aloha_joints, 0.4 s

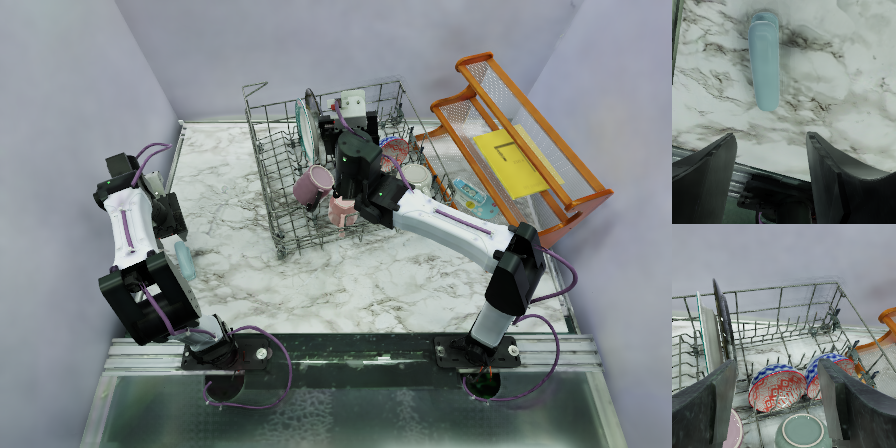R joints 53 100 90 13 54 -10, 407 3 367, 100 -2 0, -2 -99 14, 60. L joints 28 85 72 -61 2 4, 246 434 147, 25 10 -96, 39 -92 0, 52. Camera -166 47 948, 49 -1 -87, -1 -100 1
[0.486, 1.477, 1.249, -1.067, 0.038, 0.072, 0.57, 0.932, 1.753, 1.568, 0.221, 0.950, -0.174, 0.66]

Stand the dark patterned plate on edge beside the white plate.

[0.486, 1.477, 1.249, -1.067, 0.038, 0.072, 0.58, 0.980, 1.435, 1.234, 0.127, 0.980, -0.169, 0.67]
